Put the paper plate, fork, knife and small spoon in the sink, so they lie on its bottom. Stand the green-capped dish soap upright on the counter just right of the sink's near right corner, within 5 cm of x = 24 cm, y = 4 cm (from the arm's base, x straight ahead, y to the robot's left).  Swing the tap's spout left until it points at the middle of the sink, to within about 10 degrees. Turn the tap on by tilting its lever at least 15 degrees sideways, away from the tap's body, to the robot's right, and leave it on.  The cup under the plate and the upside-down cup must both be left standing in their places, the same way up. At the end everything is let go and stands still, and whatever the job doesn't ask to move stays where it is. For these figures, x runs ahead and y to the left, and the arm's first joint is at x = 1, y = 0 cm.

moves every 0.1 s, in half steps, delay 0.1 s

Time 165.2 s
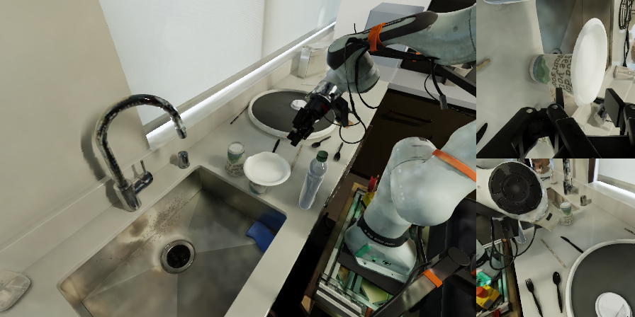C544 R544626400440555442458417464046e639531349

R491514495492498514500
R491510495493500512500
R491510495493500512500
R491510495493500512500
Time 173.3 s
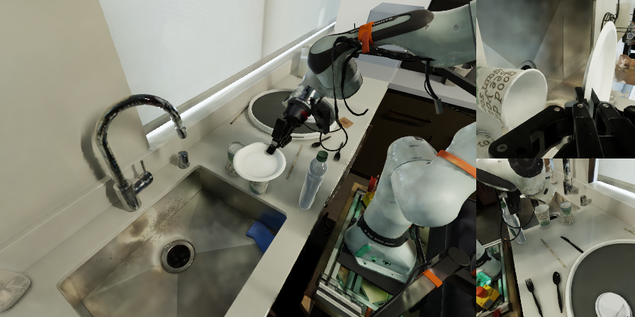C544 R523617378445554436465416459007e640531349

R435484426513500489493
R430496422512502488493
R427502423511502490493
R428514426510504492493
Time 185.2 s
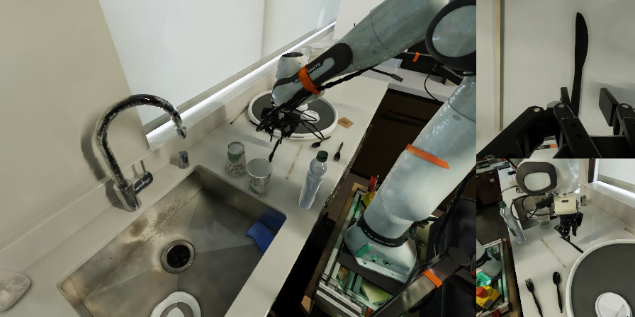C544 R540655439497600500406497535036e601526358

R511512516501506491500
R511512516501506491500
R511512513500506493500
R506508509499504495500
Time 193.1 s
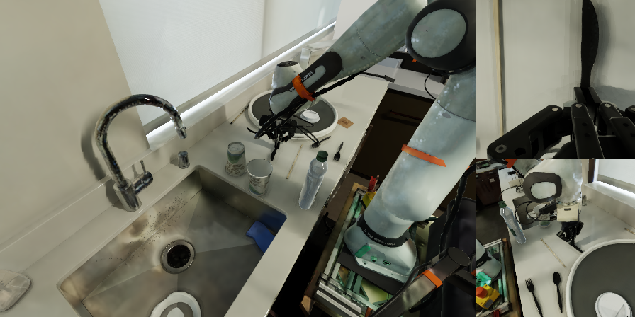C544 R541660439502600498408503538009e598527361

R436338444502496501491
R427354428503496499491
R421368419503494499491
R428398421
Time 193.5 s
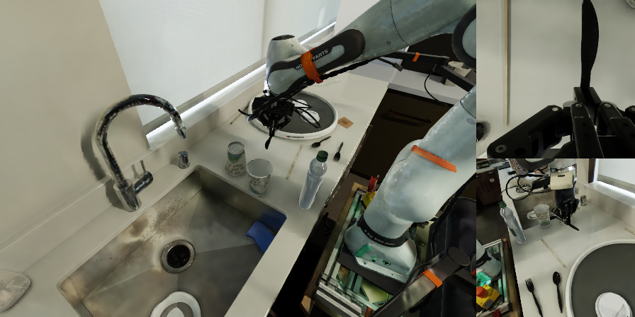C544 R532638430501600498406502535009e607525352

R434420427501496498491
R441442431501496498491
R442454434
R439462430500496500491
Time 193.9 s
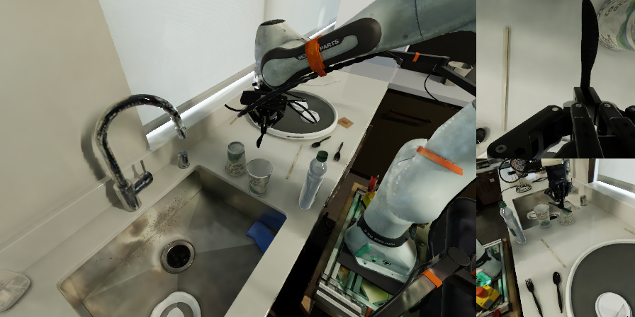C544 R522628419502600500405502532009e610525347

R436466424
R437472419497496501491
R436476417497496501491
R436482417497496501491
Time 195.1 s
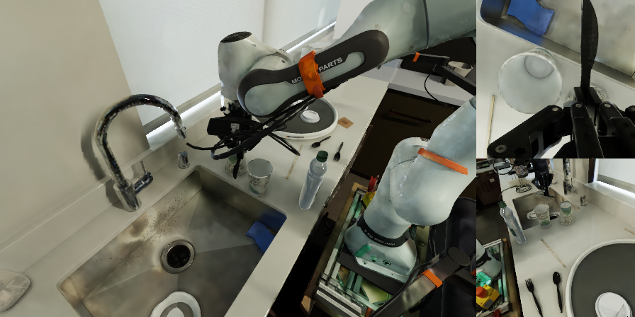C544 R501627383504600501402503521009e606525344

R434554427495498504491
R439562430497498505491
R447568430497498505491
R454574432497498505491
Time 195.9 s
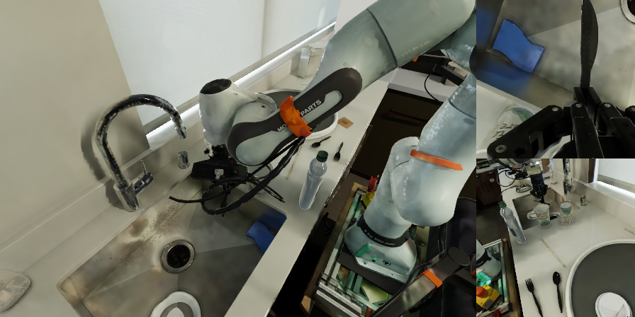C544 R492647363504600500401504516009e594526347

R477586446
R480588448500500504491
R479588450
R481590451501498503491
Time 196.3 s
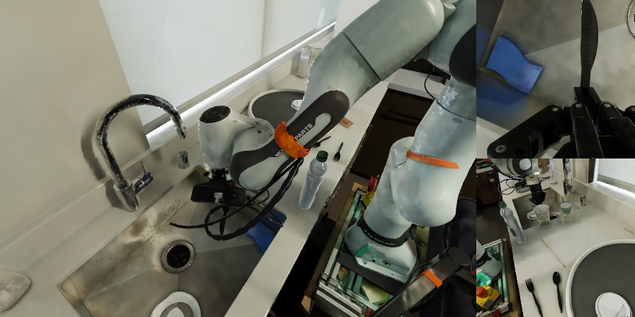C544 R491659356504600499401504515009e587528348

R482592452
R482592452
R482594452
R484594453
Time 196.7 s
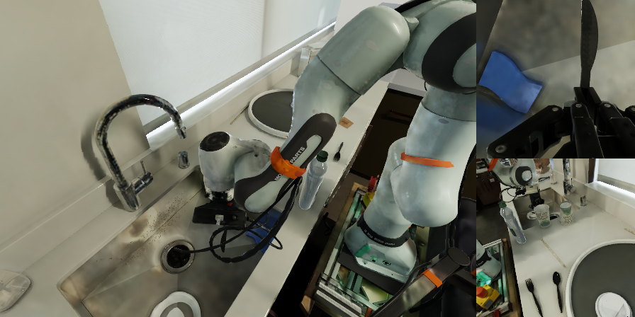C544 R491672350505600500401505514009e578531350

R483596455499500506491
R483598459499500506491
R484598465
R484572476
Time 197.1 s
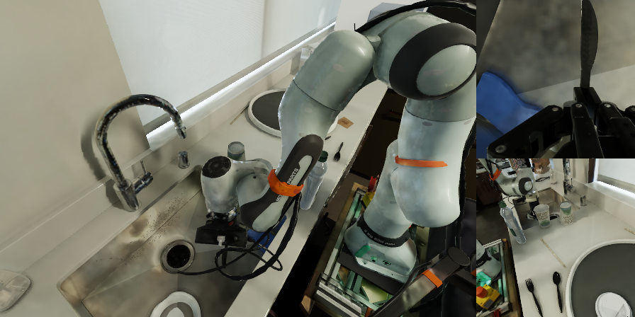C544 R492686343504600501401504513009e568536352

R481566481
R476556485499502506491
R472554488499502506491
R471544490
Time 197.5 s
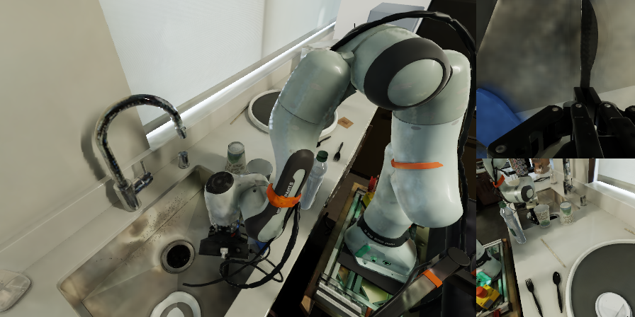C544 R493695341504600501401504512009e561540352

R473540491
R472536492
R473532495
R473530495
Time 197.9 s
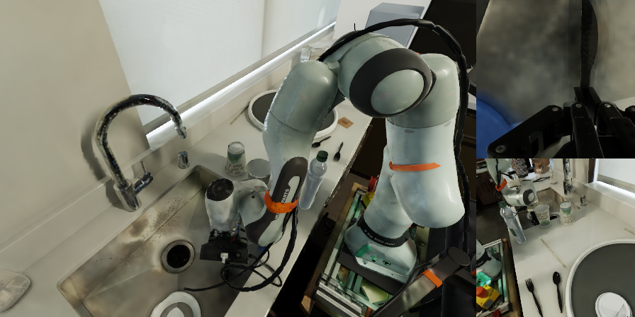C544 R493701340504600500401504512009e557544352

R474528493
R474526493
R475526494
R475522494
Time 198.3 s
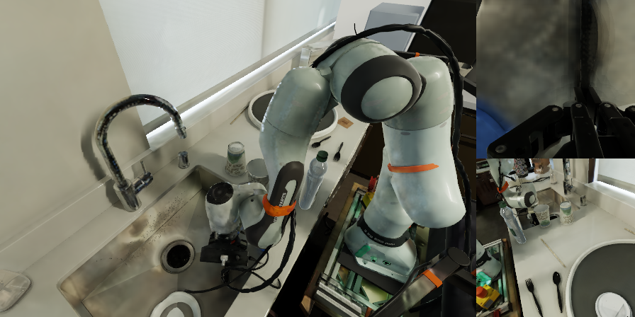C544 R493704340504600500401504512009e554546352

R475516494
R475510494
R475506494499502506491
R475504494499502506491
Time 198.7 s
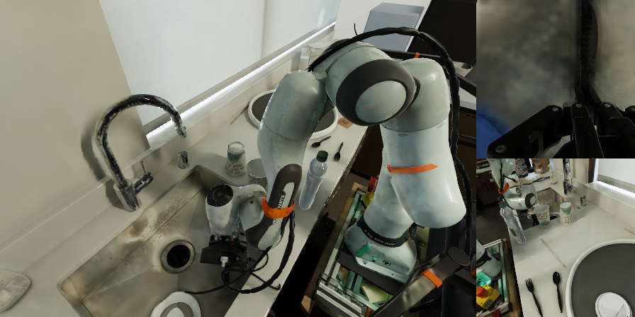C544 R492706340504600500401504512009e553547352

R480504495
R488504497
R494504499
hold
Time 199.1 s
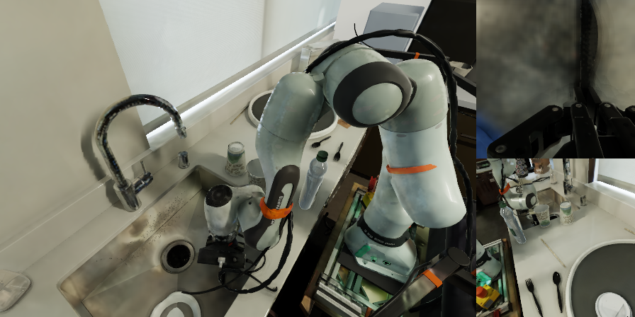C544 R490707340502600500401502513009e552548352

hold
hold
hold
hold
R502498501500500500527
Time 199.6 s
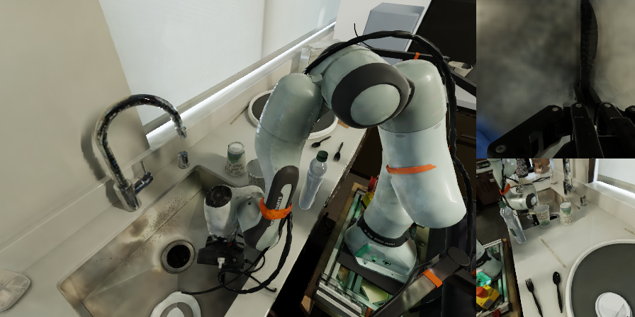C544 R489707340502600500401502513009e552548352

R502498501500500500527
R502498501500500500526
R500498500500500500516
R500498500500500500507
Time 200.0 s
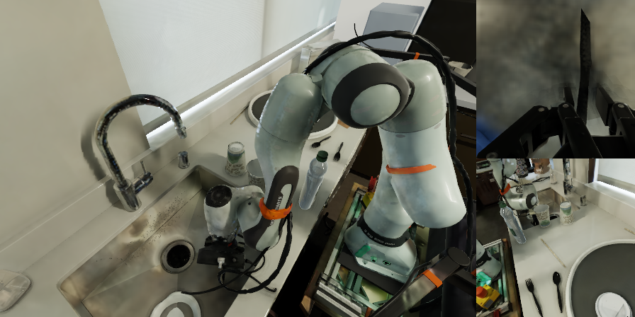C544 R489707340502600500401502513033e552548352

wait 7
R502468501
R502438501
R510392506
R526356511500502496500
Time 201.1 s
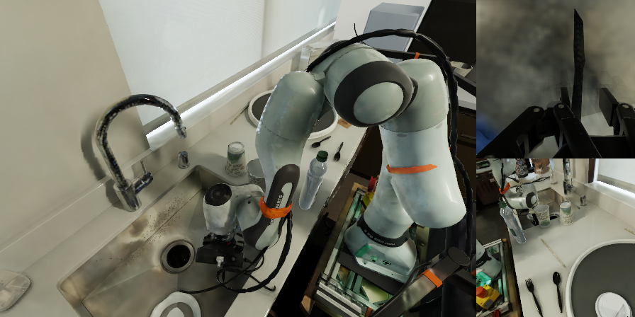C544 R487704340500600500401500514036e554546352

R546332521
R549368520
R560370525499498495500
R569372528
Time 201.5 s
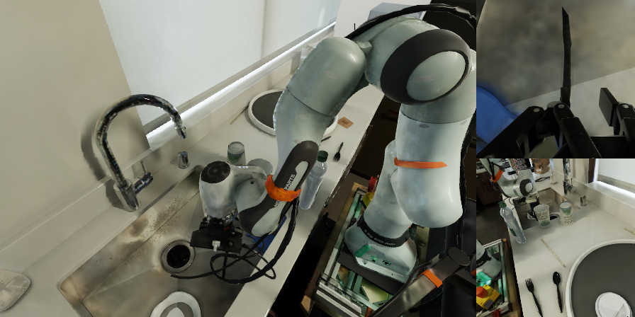C544 R487684342500600501401499516036e568536351

R575360531497500493500
R578346538
R581340540499500497500
R585342545
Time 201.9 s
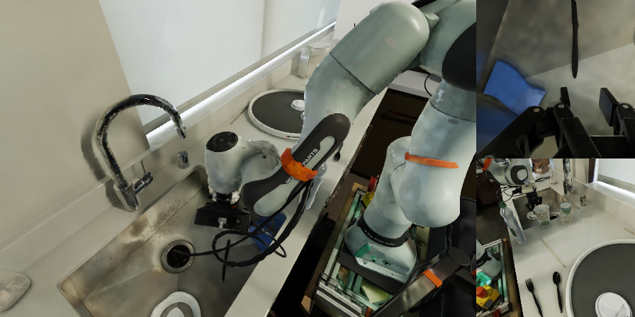C544 R493665347501600501402501518036e586528347

R590348548497500498500
R596358558497500498500
R598366566497502498500
R602384574
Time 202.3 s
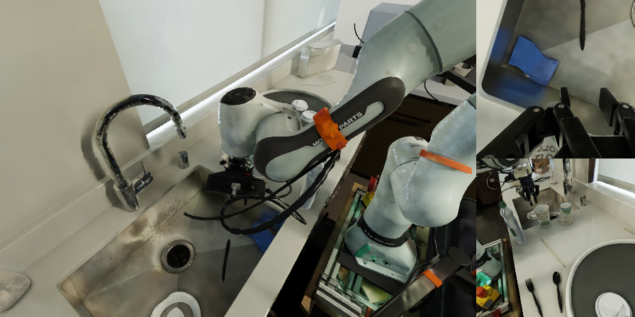C544 R502642356501600502402500520036e608525341

R605400581494502499500
R600428575494502499500
R594452569494500499500
R588474563494500499500
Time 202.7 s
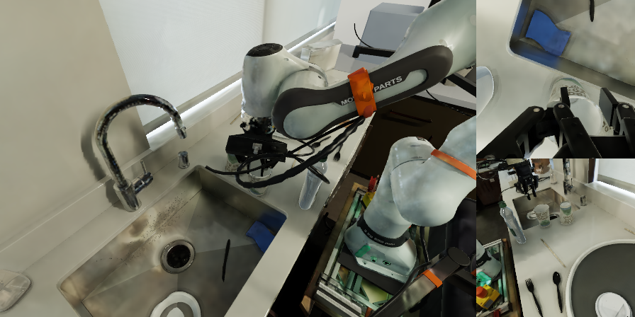C544 R514626369500600502403500524036e625527336

R585486564
R584496565498498496500
R586502566498498496500
R587508565498500496500
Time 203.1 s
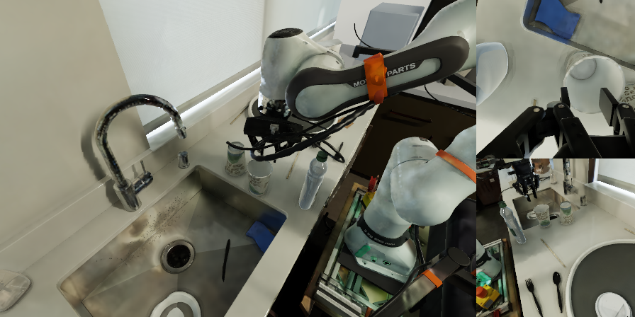C544 R524623380500600501404499527036e632529334

R590512564
R591514562498500496500
R591518558
R591520555498500496500
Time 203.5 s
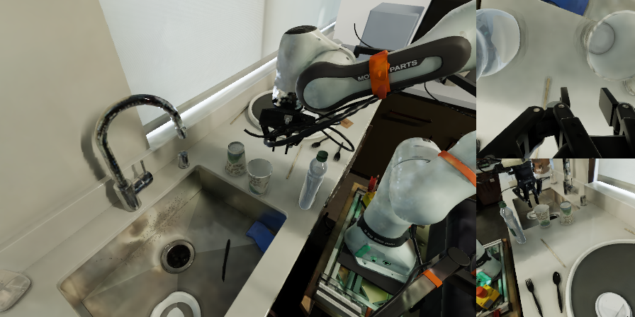C544 R535625390500600501405500530036e636530331

R592522553
R591526551498500499500
R591526551498500499500
R589530550499500502500
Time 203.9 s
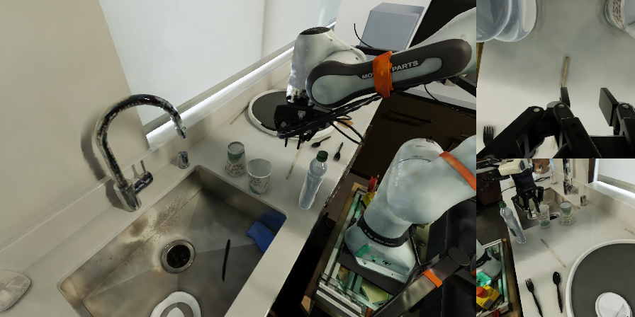C544 R549628400502600500406502534036e638532328

R586530550499500502500
R585532549501500503500
R583534548501502503500
R583536548
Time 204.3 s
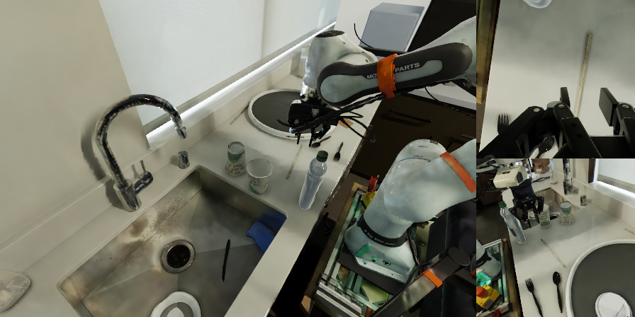C544 R559632407502600499407502536036e640533326

R583536548501500503500
R583538548501500503500
R583538548502502501500
R582540550500502500500
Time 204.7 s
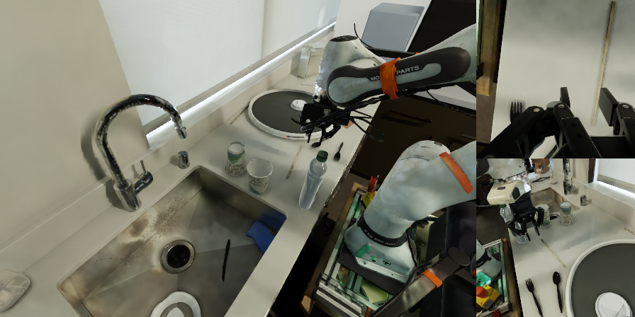C544 R571637415501600500408501540036e639533324

R584540551500502500500
R583542553
R584544554498502499500
R584546554
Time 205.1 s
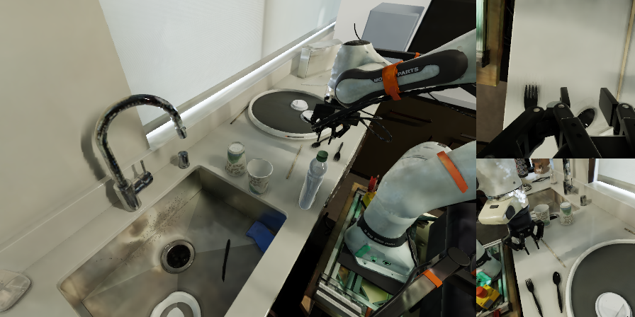C544 R583641422500600501410500543036e638533324

R586546555498502499500
R587546557498502499500
R586544559499502497500
R565532547
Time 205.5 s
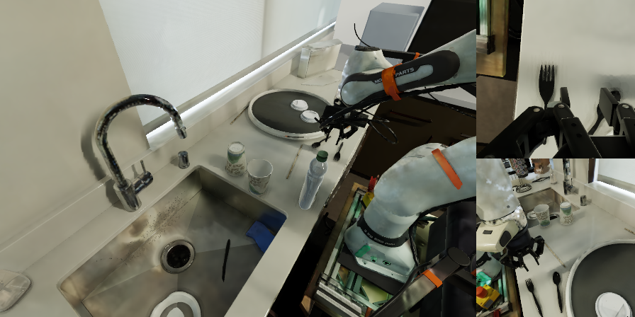C544 R594647428498600501412498547036e634531327

R562528545498500496500
R557524542
R557524542
R549520535498498496500
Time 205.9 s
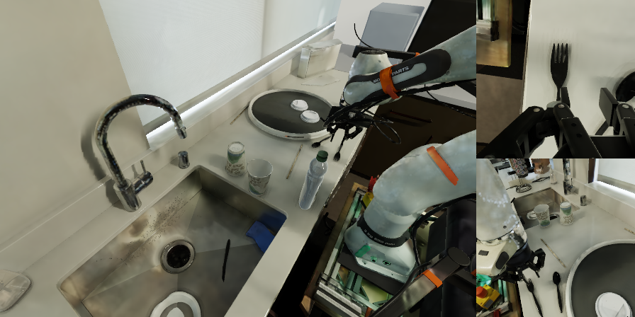C544 R601651433499600500413498549036e631529332

R544518531
R539516528
R536514526
R535514524499496497500
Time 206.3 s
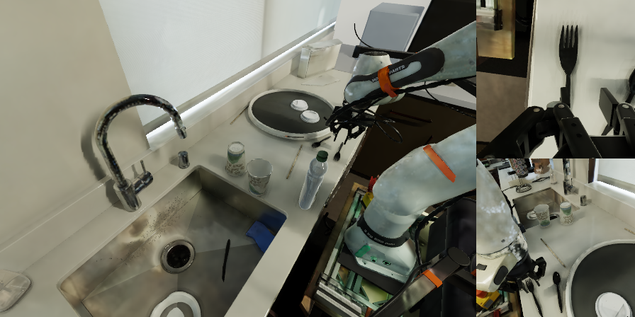C544 R606653436499600500413499550036e630528336

R531512521
R531512521501498498500
R530512520
R529510518
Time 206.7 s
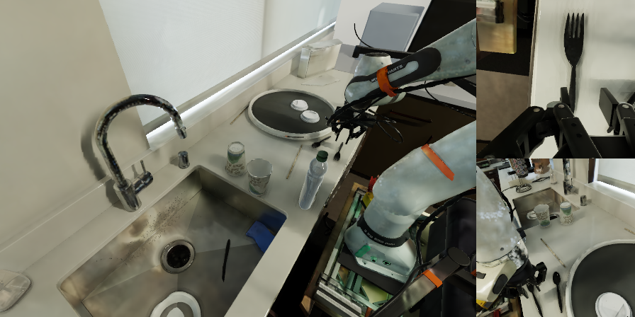C544 R608654438500600500414499551036e628527338

R524508515
R519506511
R515504509
R515504509
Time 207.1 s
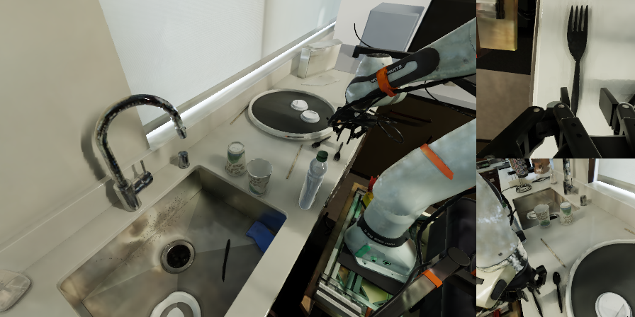C544 R610655439500600501414499551036e628527339

R514504508
R512504507
R506504506
hold
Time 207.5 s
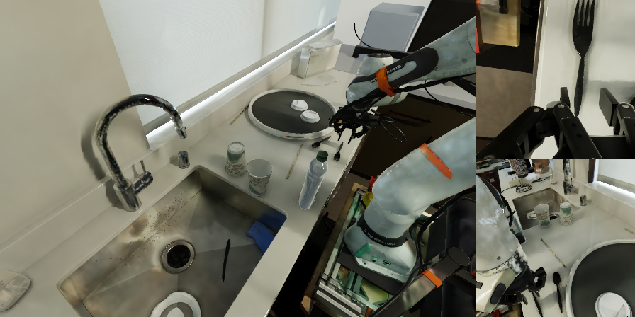C544 R612655440501600501413500550036e627527340

hold
R496498500
R496498500
R497498498
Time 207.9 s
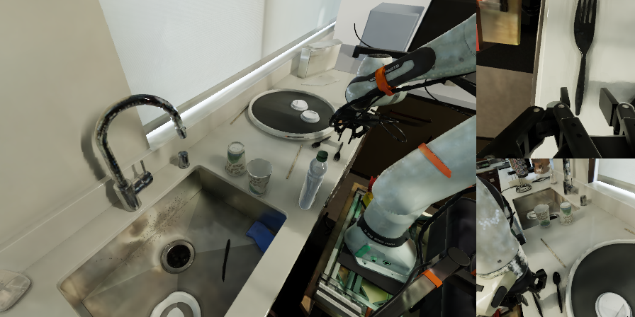C544 R612656441500600500413500549036e626527341

R497498498
R497498498
R497498498
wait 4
R498514496499500502492
R497526493499500502492
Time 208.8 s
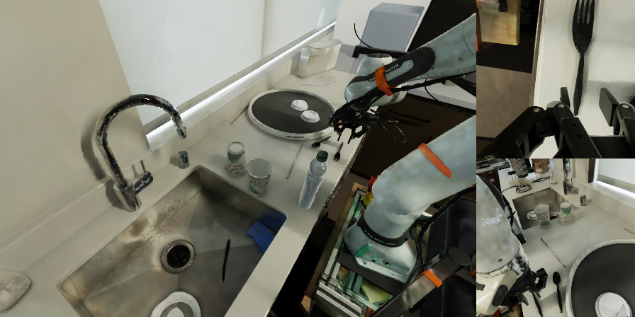C544 R612656441500600500413500549035e626526341

R497536493500500500494
R497540493
R499540495
R500536496
